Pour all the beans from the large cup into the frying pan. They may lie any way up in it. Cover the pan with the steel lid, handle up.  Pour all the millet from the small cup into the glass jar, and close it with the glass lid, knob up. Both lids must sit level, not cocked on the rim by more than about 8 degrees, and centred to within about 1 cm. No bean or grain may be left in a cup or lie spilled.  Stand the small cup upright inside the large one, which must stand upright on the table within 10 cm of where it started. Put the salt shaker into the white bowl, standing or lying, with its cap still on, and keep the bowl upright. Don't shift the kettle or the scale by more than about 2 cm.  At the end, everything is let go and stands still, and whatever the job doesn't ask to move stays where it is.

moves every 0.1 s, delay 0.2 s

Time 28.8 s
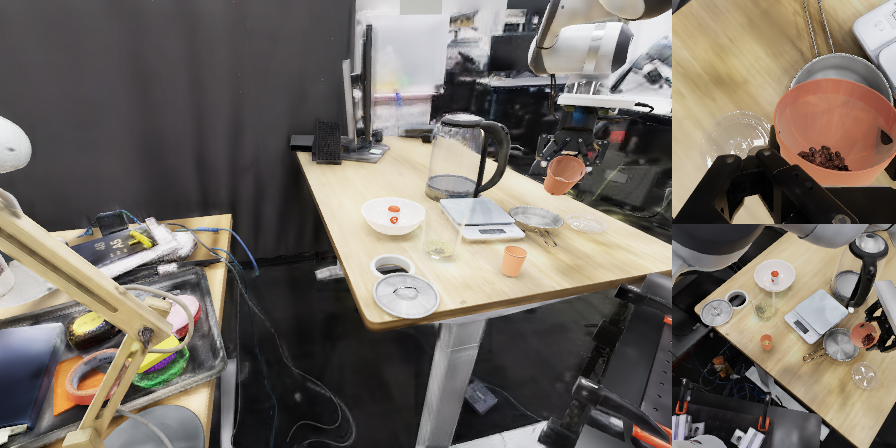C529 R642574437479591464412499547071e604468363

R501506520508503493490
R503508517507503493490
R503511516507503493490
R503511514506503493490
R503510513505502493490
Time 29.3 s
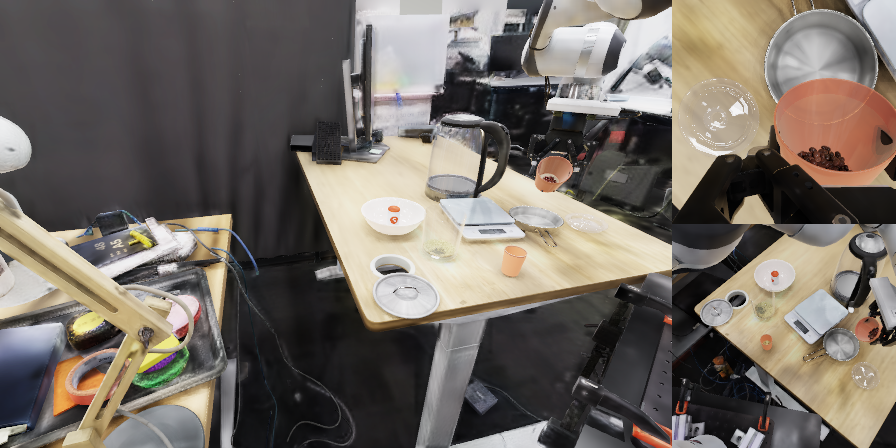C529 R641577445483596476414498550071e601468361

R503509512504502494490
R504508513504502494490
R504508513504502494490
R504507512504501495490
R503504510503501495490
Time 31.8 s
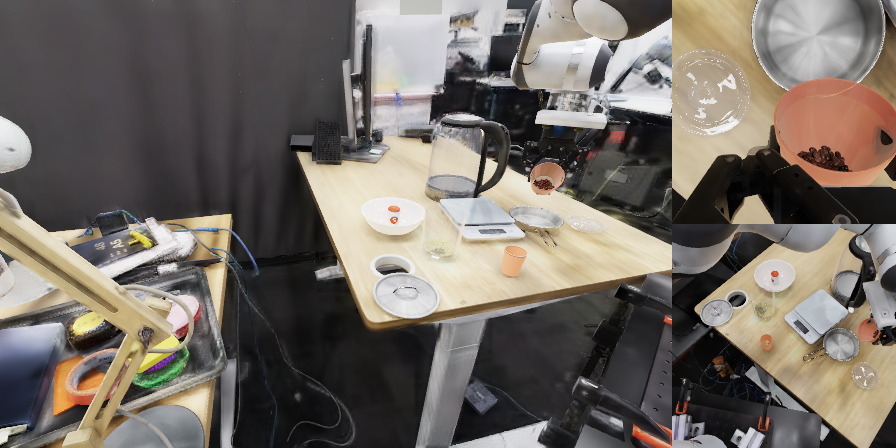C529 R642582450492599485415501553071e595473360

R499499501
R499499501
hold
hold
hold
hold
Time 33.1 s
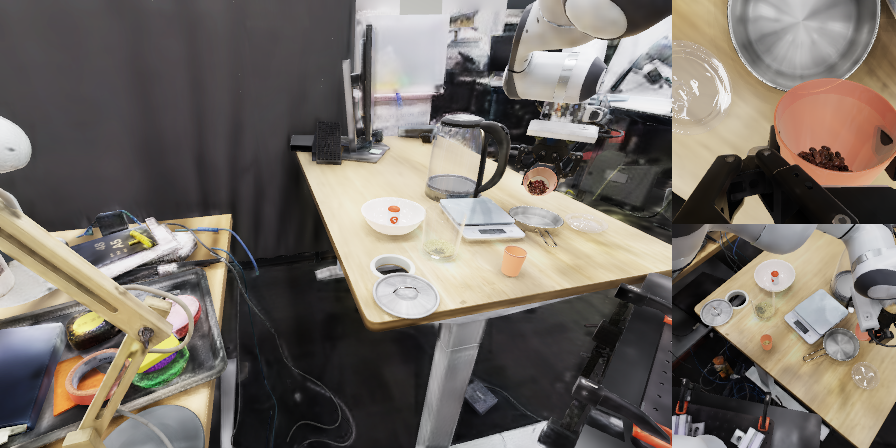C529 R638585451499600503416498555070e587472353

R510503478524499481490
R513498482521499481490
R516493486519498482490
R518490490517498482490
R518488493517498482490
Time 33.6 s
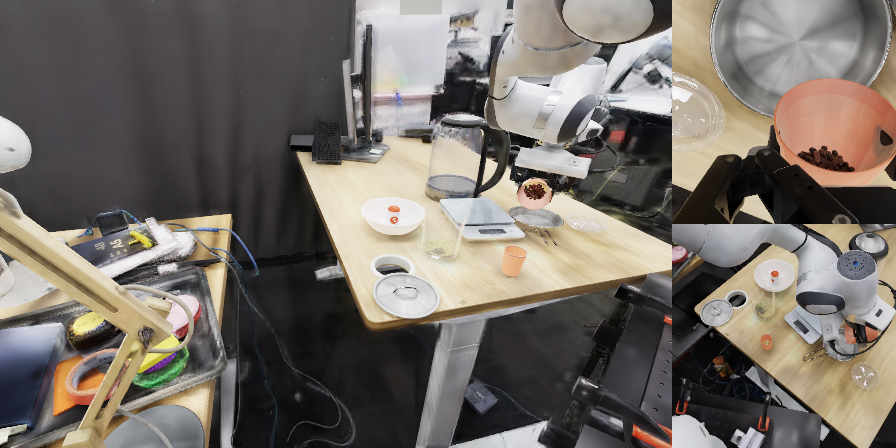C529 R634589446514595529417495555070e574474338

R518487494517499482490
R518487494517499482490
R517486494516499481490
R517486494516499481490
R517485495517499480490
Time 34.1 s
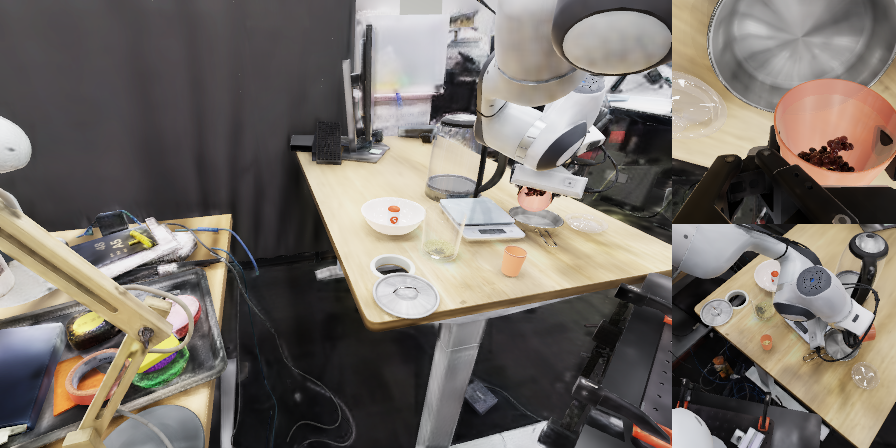C529 R634588445526583549417494555070e568481330

R516484496517499480490
R516484498518499479490
R515483500518499479490
R515483501514498481490
R514482503510498484490
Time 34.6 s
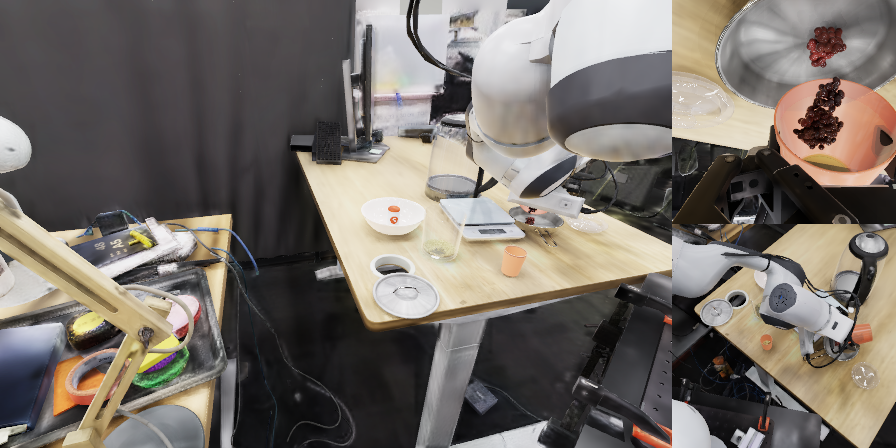C529 R635588443534572561417493555070e562494321

R514481504507499488490e499522492
R513480504506500491490e500510498
R512470503498500496490
R511460501491498500490
R509454500483497506490
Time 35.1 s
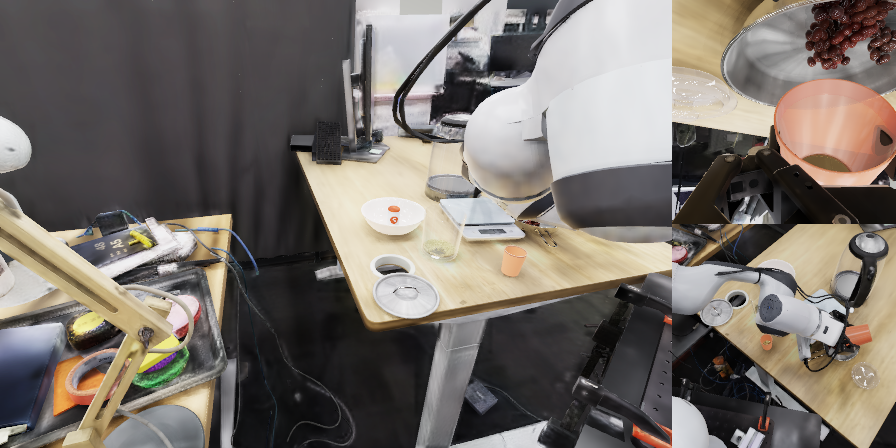C529 R636588443540562567415497553070e560506315

R507452495478497512490
R505454489475498517490e544360532
R502457483474499520490e551370521
R498462475474498521490
R496468467474498520490
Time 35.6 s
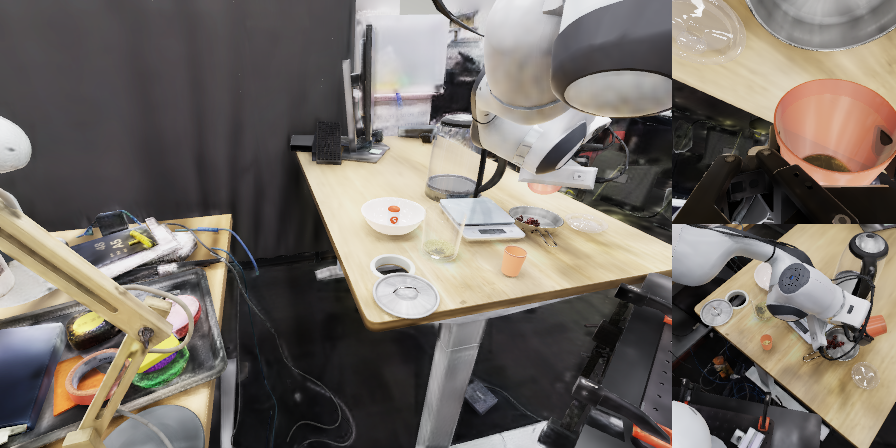C529 R639576447538572558414505550070e564486323

R497476459474497518490
R498481455474497516490
R500487452474497515490
R500490451475498514490
R501494451475498513490
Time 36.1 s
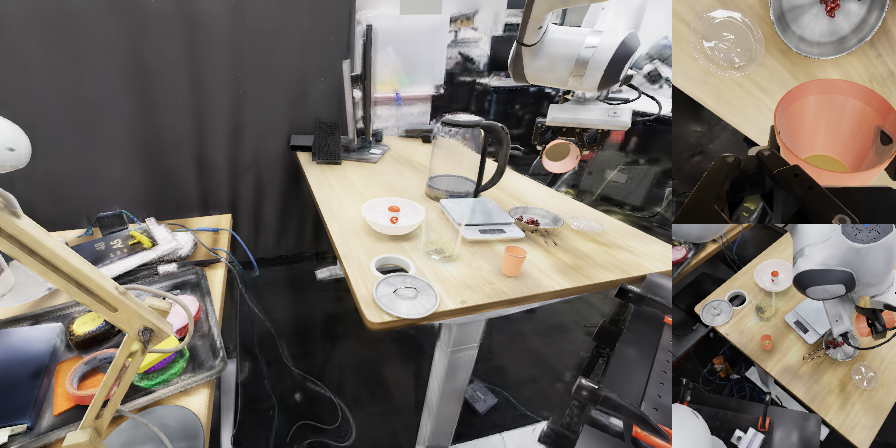C529 R640562442518593533411501546070e578457326

R502497453475498513490
R503499456474498512490
R504498459474497512490
R504498461474497512490
R503500462475497512490
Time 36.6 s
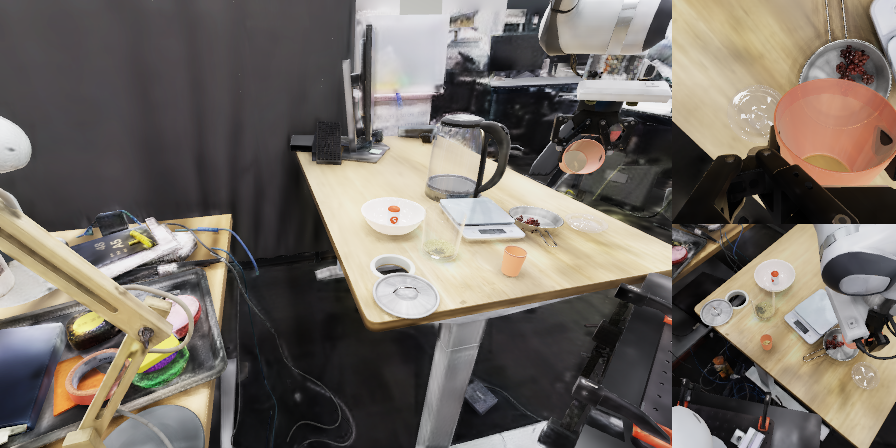C529 R641560425500600499409501542070e587448329

R502505464475496512490
R502509464474495512490
R502514467474495511490
R503517469473494511490
R504522474473494510490
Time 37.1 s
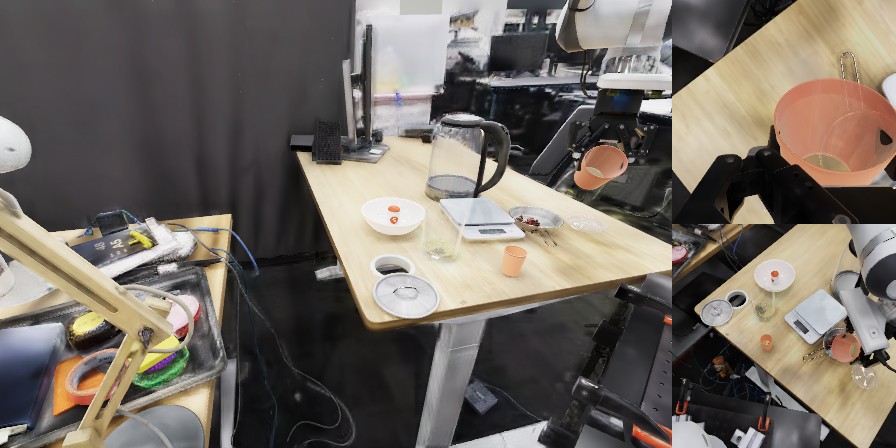C529 R643562412486594469409499540070e596448340

R505527478472494509490
R507532483471494507490
R507536486471493506490
R508538489470492506490
R507538491470492506490
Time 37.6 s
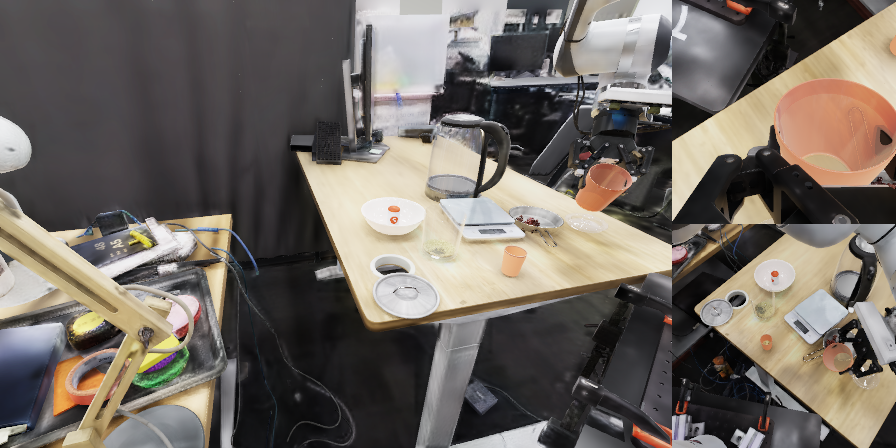C529 R643569405473578443408495538070e605456356

R507528494477493503490
R508525495479493502490
R507521495480493502490
R505518496481494502490
R505515496484495501490
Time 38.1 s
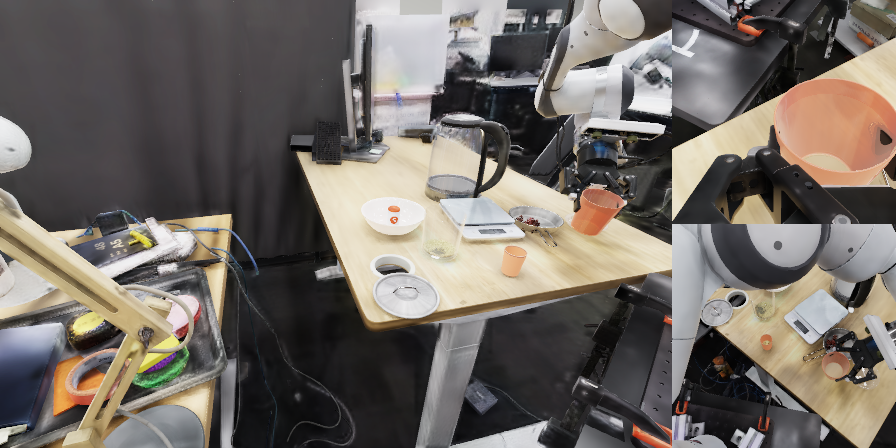C529 R643580403470559425406496535070e613474370

R506514496488496499490
R505512495491497498490
R504510495492497497490
R502510494493497497490
R502510494494498497490
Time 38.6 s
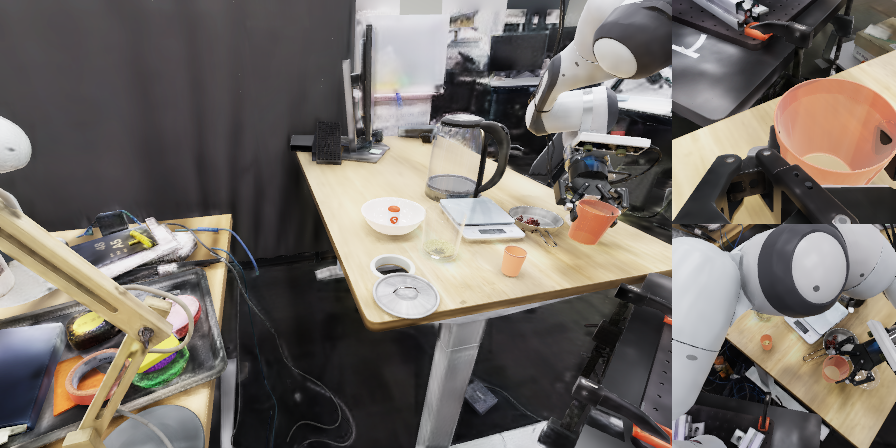C529 R644586404470548417405496532070e619486376

R502510494494498497490
R502508493494499497490
R502506493495499497490
R502503493495499497490
R501502494495499497490
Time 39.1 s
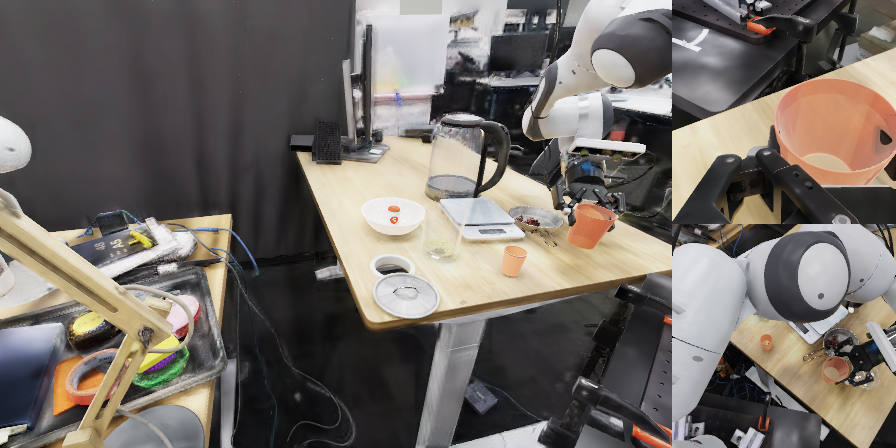C529 R644589404472547416405496530071e619489377

R501502494495499497490
R501502494495499497490
R501502494495500497490
R501502495496500497490
R501501498
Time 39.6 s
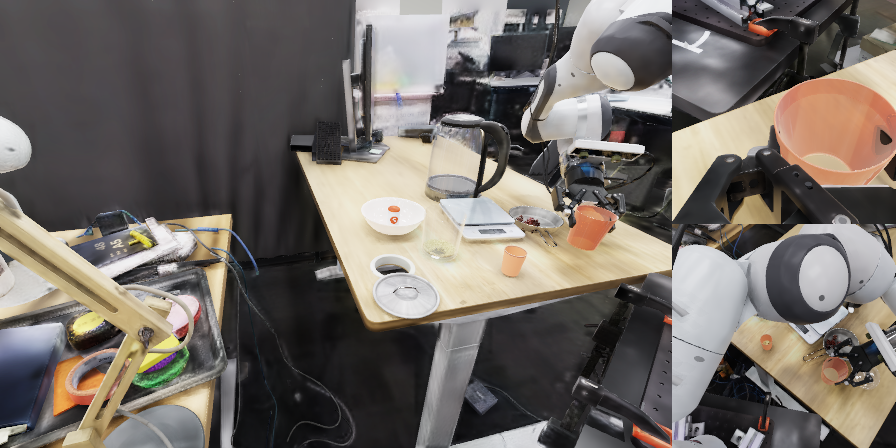C529 R644589403472545415405497530071e620490377

hold
hold
hold
hold
hold
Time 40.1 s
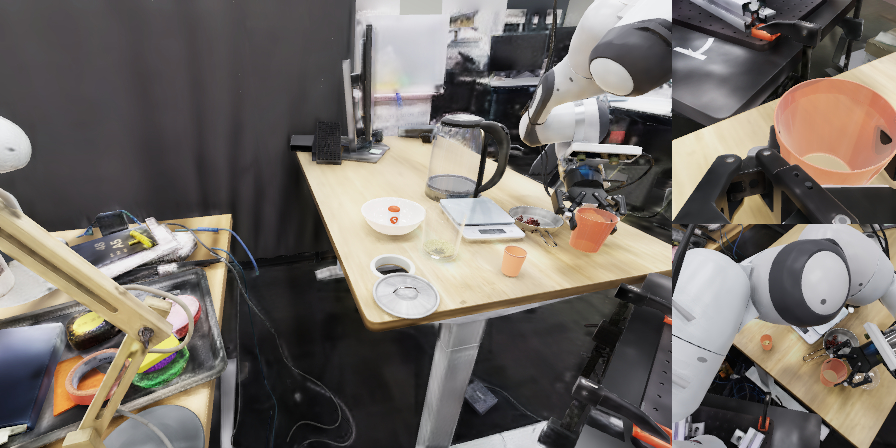C529 R645590402474543414405501530071e620492377

R499499499501500501518
R499499499501500501518
R501488503501500501518
R502476507501500501512
R503459513501501501500
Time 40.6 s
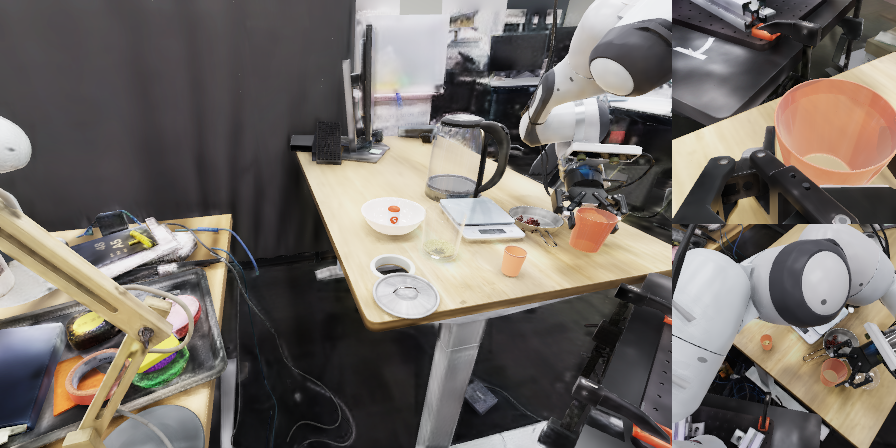C529 R645590402474543414405501530081e620491377

R504446518502502500500
R494437517504505500500
R483433513505507499500
R469448502505507499500
R458464491505507499500
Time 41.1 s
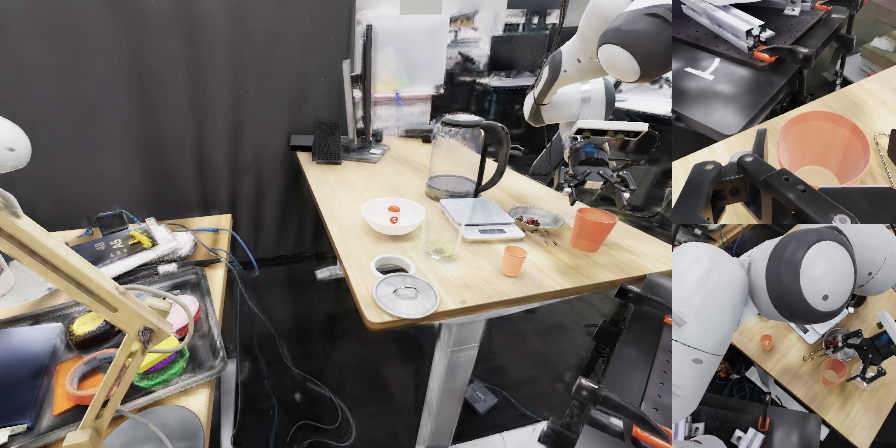C529 R645575407472544415405501531088e621486376

R450479481505507499500
R446492475504508499500
R446500473506508499500
R448504473507509499500
R450507474507510499500
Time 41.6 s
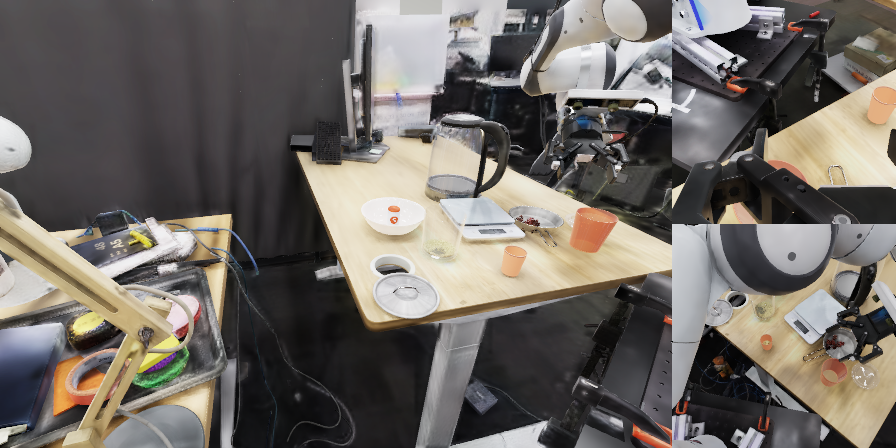C529 R634562406469546417407501536088e615475371

R451509474507510499500
R452511475507510500500
R455518476507510499500
R458524478508510499500
R463527480507510499500
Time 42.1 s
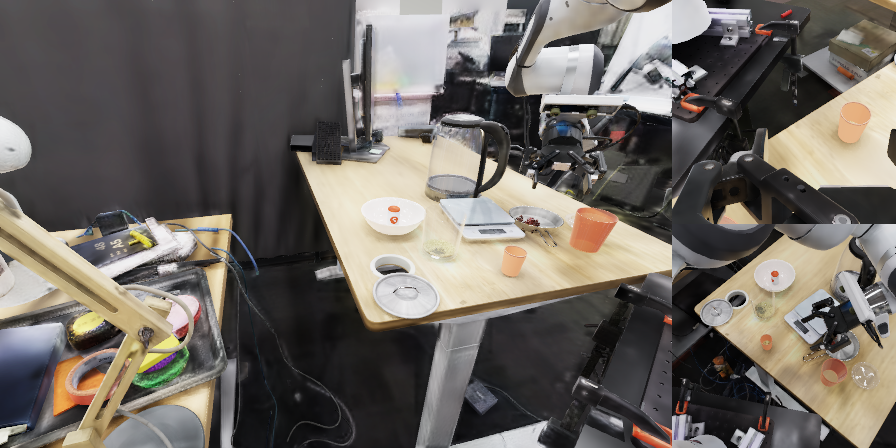C529 R614565398465550420409502541088e603467362

R473521484506509499500
R480520487506508500500
R484519491506508500500
R485519493506508500500
R486518494505507500500
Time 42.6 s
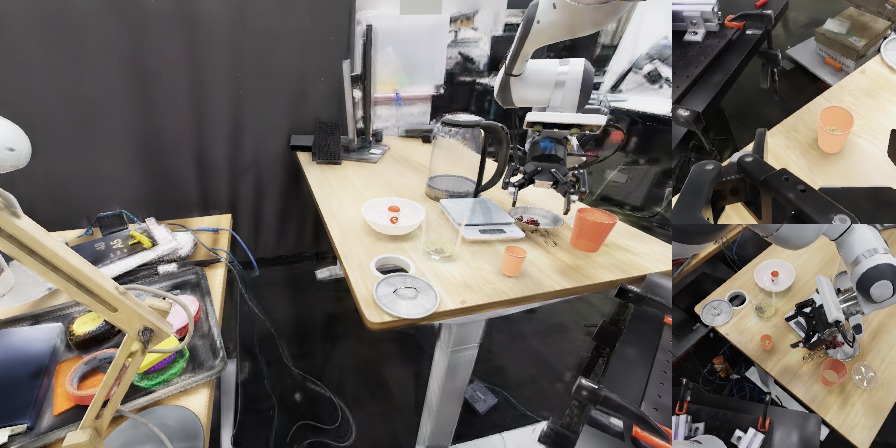C529 R604573393462553424411502546088e597465357

R488516494505506500500
R490514495504505499500
R491513496504505499500
R491513497504505499500
R492514497505505499500
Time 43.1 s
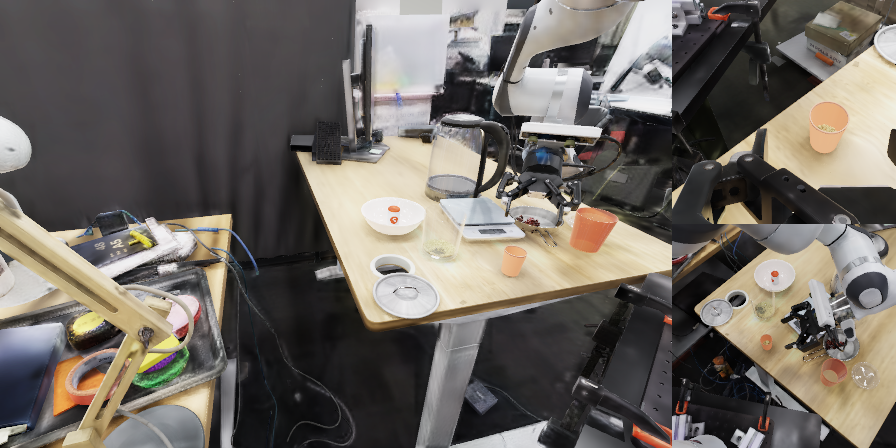C529 R600578391459554426413501549088e595466356

R493514497505505499500
R495512497504504499500
R496510497504504499500
R497508498504504499500
R498508498504504499500
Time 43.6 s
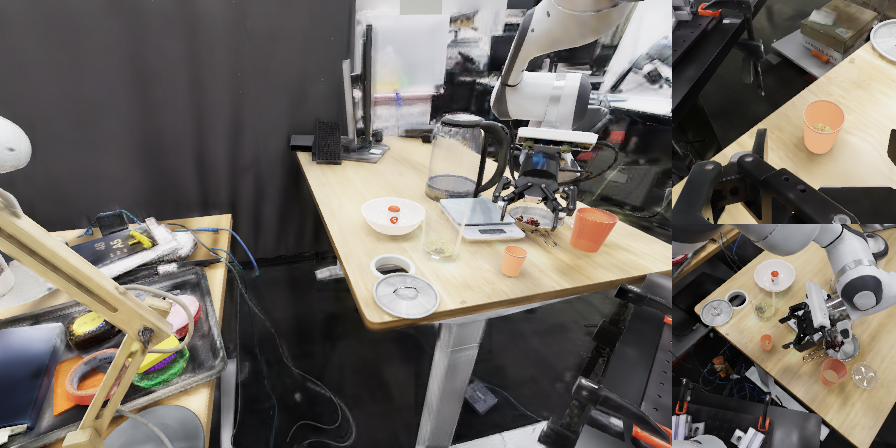C529 R598580390458555428414501551088e595466356

R498507498504504499500
R498507499504503499500
R499505498503503499500
hold
R500498499
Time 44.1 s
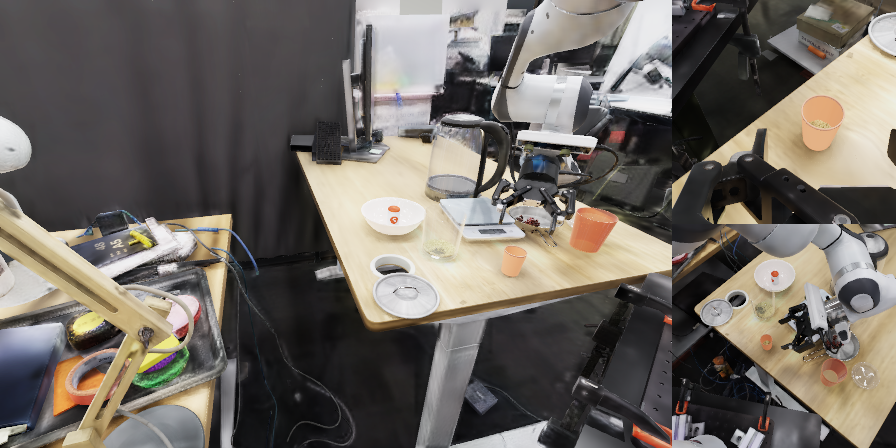C529 R598582390457556429415501552088e594466356

R500496501
R500496501
R500497501
hold
hold
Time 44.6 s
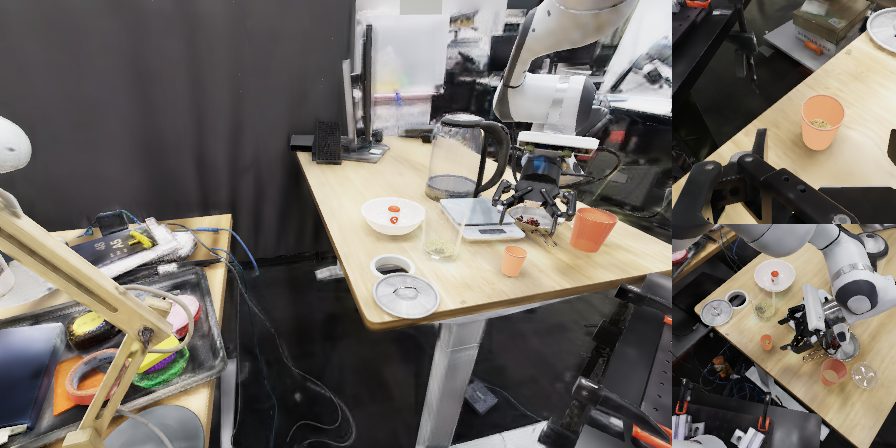C529 R598583390456558431416500554088e593465354

hold
hold
R495511493499499500477
R490519488499499500477
R488523485500499500481
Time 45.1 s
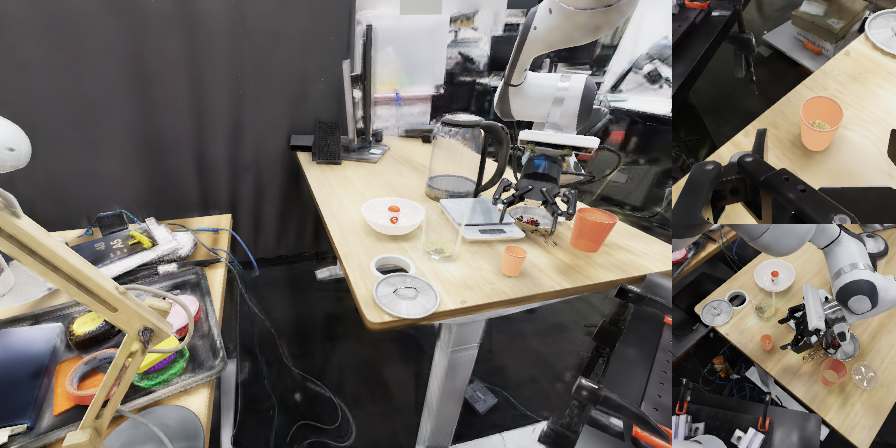C529 R598582390456558431416500554087e593464354

R488525484500499500491
R491524486
R494522488
R496520491
R499516494
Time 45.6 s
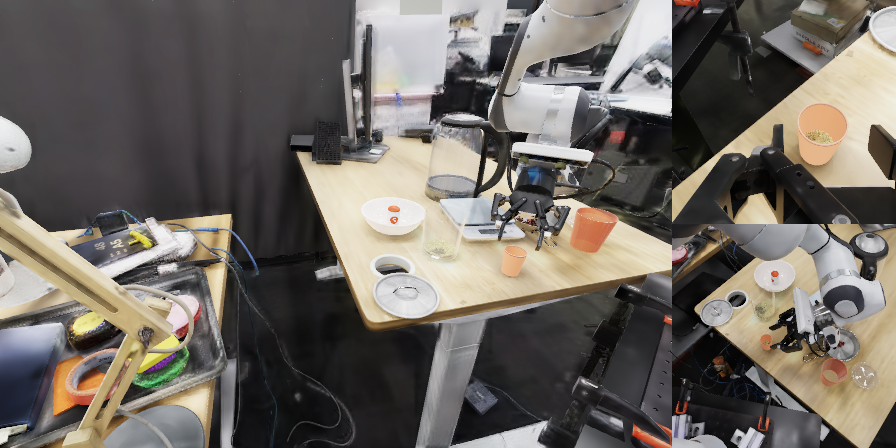C529 R593588385456557431416500554066e591465353

R499515495
R500514496
R499515495
R499516494
R499516494
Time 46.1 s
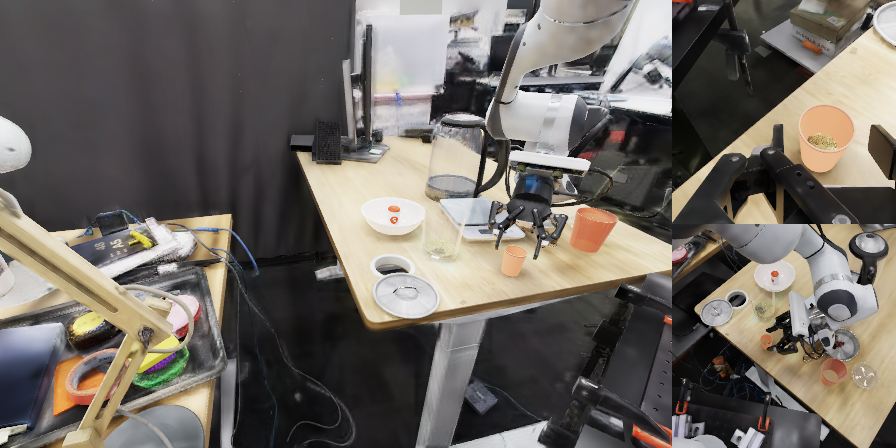C529 R592591383455557431416501555066e590466352

R500514495
R501512497
R501510498
R502509499
R502508499
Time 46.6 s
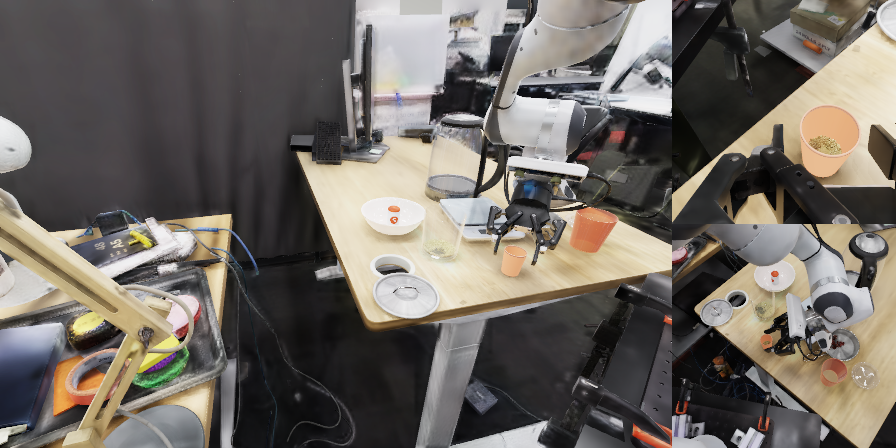C529 R591593381456557431417501555066e589467352

R502508499
R502508499
R501506500
R500504501
R500501503
